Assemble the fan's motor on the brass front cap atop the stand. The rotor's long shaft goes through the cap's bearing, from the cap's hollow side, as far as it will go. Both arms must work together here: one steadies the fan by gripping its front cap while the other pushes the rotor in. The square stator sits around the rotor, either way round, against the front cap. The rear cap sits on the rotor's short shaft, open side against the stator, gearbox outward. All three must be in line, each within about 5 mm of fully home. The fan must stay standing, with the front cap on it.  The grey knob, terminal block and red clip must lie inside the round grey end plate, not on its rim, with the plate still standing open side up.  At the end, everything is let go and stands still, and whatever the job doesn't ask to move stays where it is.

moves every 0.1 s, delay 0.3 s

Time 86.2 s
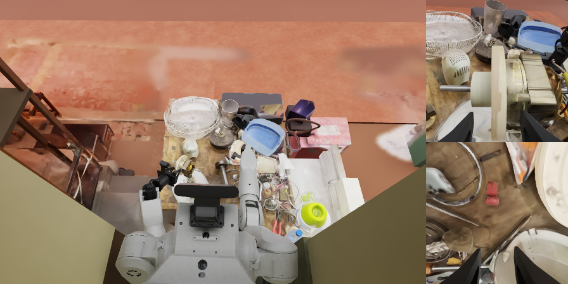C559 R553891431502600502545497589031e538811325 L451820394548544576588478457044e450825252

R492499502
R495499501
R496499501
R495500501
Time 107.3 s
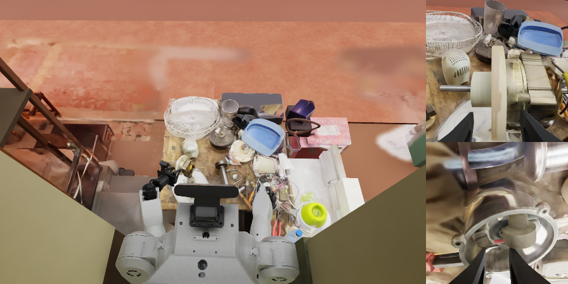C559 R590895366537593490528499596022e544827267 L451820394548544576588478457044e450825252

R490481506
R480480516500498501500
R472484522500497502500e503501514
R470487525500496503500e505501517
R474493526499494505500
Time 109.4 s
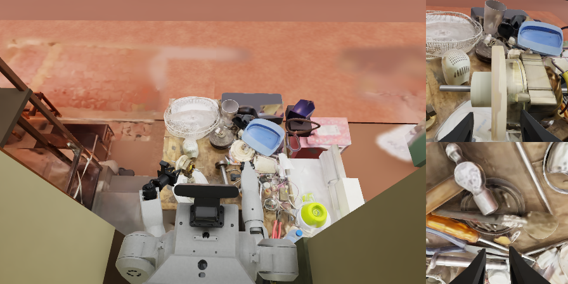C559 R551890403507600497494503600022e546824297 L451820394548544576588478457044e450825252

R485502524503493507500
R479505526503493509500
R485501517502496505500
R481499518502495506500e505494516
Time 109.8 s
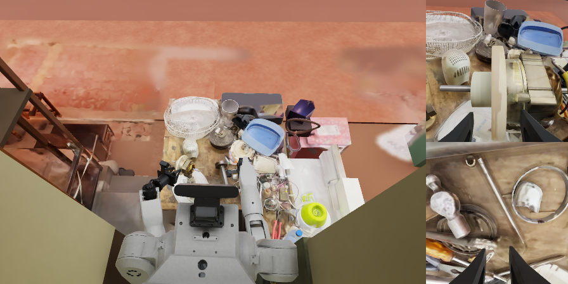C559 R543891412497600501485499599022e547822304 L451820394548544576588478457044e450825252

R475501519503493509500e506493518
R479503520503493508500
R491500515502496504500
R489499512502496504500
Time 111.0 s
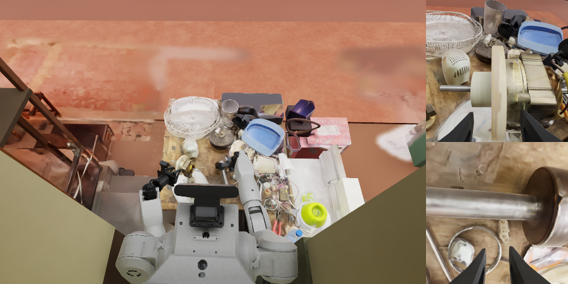C559 R524891427473596508470484594022e548817317 L451820394548544576588478457044e450825252

R495500503
R498500501e507499503
R498500500e507500501
hold
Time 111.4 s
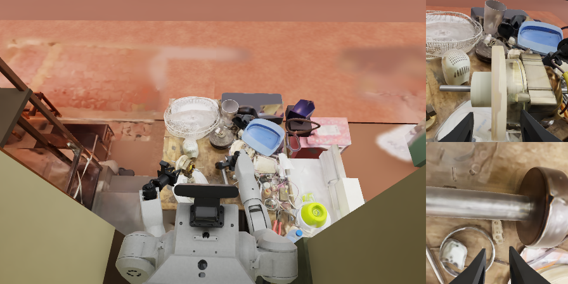C559 R524892429472596508469483593022e548816319 L451820394548544576588478457044e450825252

R505501501
R504501501
hold
hold
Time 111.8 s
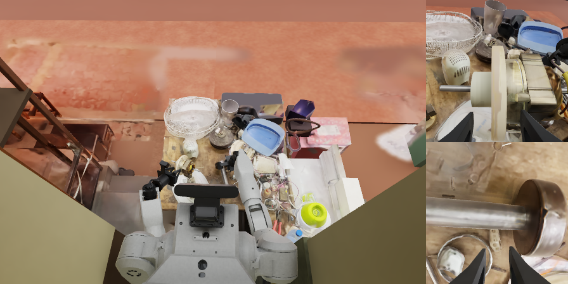C559 R522891429470595508468482593022e549816319 L451820394548544576588478457044e450825252

hold
R500509501500502500500
R498516501499503500500
R497518500498503500500
R496514500
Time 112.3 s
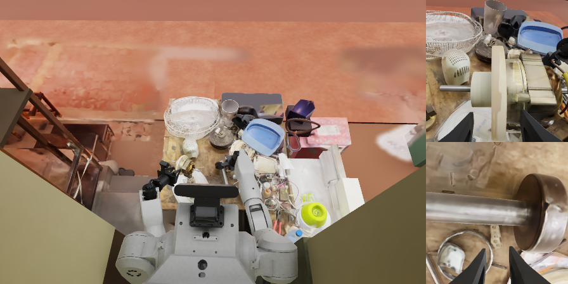C559 R522892430470595509469481593022e549816320 L451820394548544576588478457044e450825252

R493509501500501500500
R494506501500501500500
R495506500
R495507500e504497505
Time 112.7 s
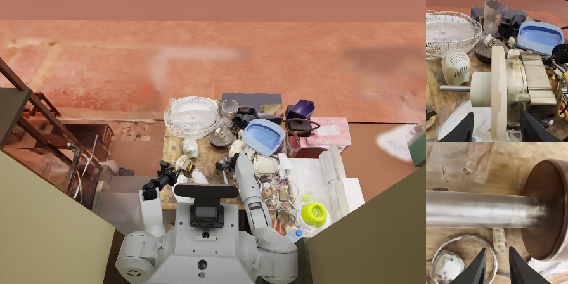C559 R523899430471595509473483595022e549815322 L451820394548544576588478457044e450825252

R496507500e504497505
R498506501
R502504502
hold
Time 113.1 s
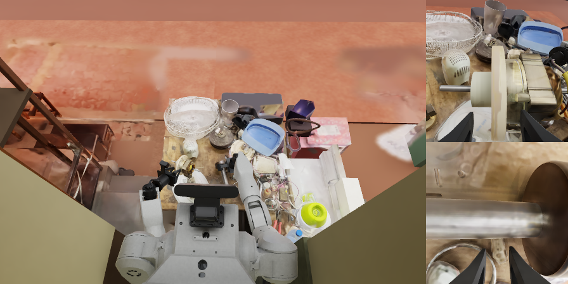C559 R520902429471595508472483595022e549814323 L451820394548544576588478457044e450825252

hold
hold
hold
R498502500
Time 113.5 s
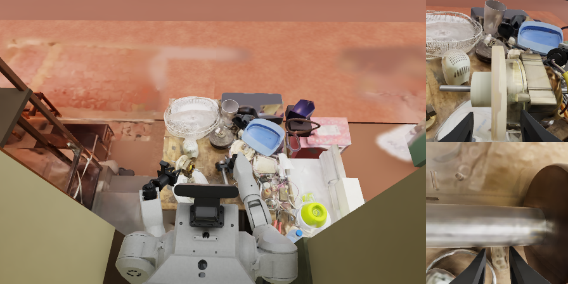C559 R521903430471595508473484595022e549813324 L451820394548544576588478457044e450825252

R497505500
R498504500
R498505500
R496505500
R496504500
R496503500
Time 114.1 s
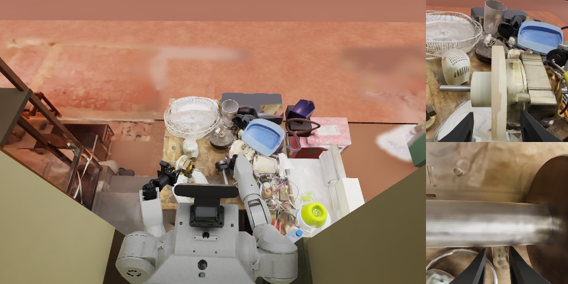C559 R522905430472595509474483595022e549813325 L451820394548544576588478457044e450825252

R497504499
R497503499
R497503498e505499503
R498503498e505499502
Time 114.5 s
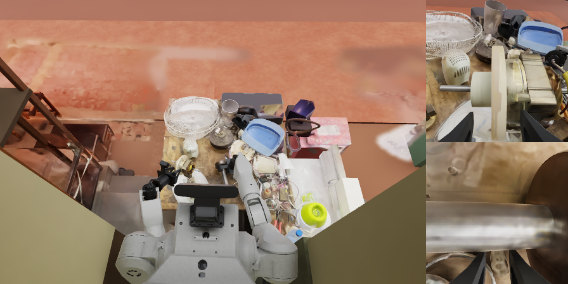C559 R522906431471595509474483595022e548812326 L451820394548544576588478457044e450825252

R500503499
R500500500
R500500500
hold
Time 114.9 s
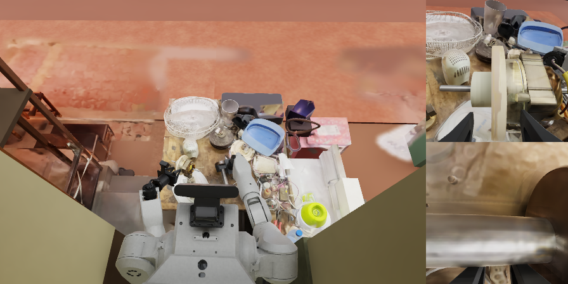C559 R520906430472595509473483595022e549812327 L451820394548544576588478457044e450825252

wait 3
R500500499500500500495
R501501499500500500495
hold
R501501500
R501502500
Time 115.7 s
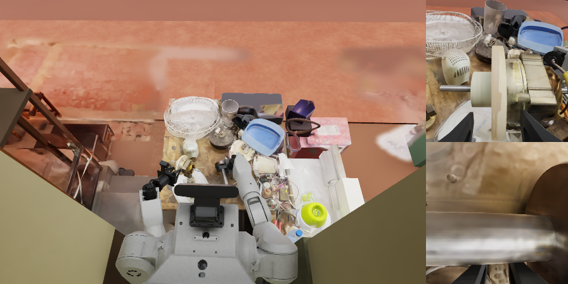C559 R520906431472595509473483595017e549812327 L451820394548544576588478457044e450825252

R501503500
R501503499
R500500500
R500500500
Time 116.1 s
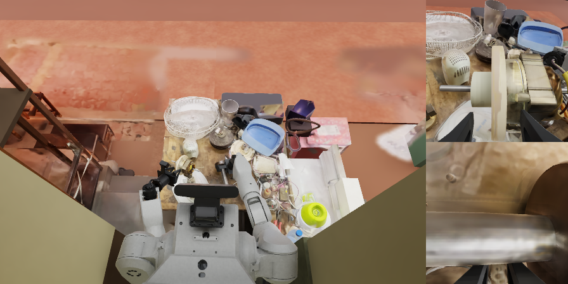C559 R520907431471595509473483595017e549811327 L451820394548544576588478457044e450825252

hold
hold
R500501500500500500483
R500501500500500500483
R500500500500500500487
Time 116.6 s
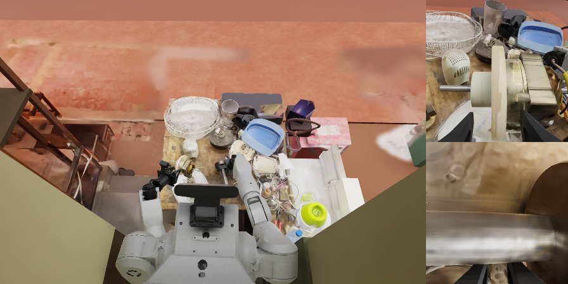C559 R520907431471595508473483595017e549811327 L451820394548544576588478457044e450825252

R500500499500500500487
R500500500500500500487
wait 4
R501497500
R501494500
R502491498
R503487499
R504482499499502498490
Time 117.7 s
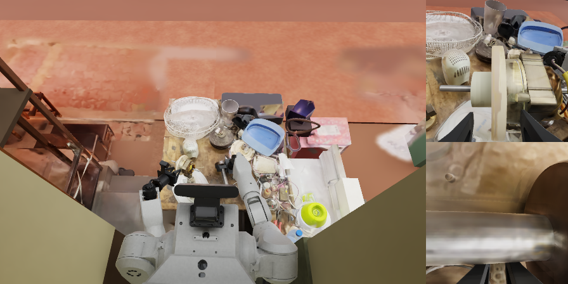C559 R520906430471595508473484595014e549812327 L451820394548544576588478457044e450825252

R505479497498503496490
R504479494496506492490
R504482491494509489490
R503484489493509488490
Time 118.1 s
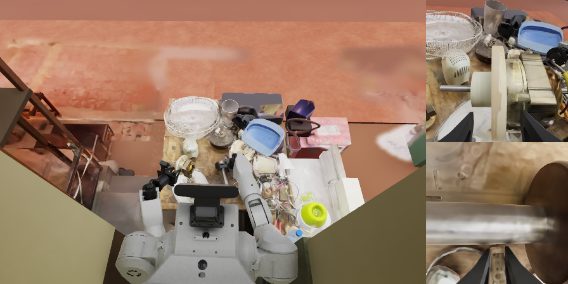C559 R522900429474596506474487596014e550813324 L451820394548544576588478457044e450825252

R500485487492509488490
R496488486493508488490
R494491488495507490490e500499502
R495492490496506493490e502499502
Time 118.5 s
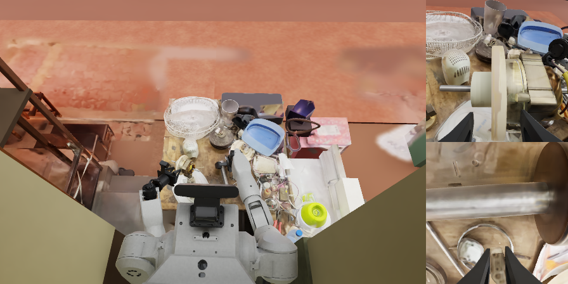C559 R526894424492600497487502599014e550814322 L451820394548544576588478457044e450825252

R498494495497503496490
R503495500499503497490
R502496498498504496490
R500496494497504495490
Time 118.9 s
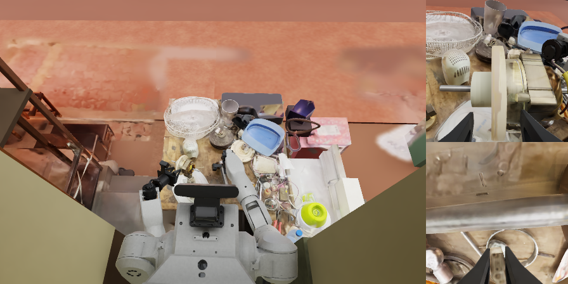C559 R523892418503599490494510599014e549815322 L451820394548544576588478457044e450825252

R498496494497503495490
R497496495498503495490
R496497497498503497490e504497505
R495497499e505498505
